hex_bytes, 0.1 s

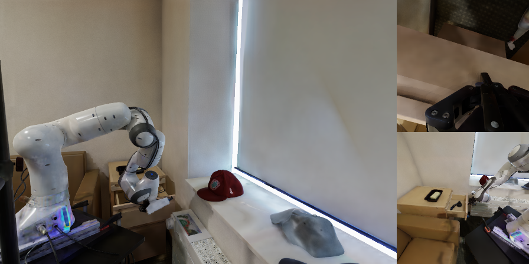R -299 654 1158, -17 87 47, -78 17 -61, 0. Camera 521, 0 12 99, 100 -2 0

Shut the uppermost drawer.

75D7D98618087DD80DFFF
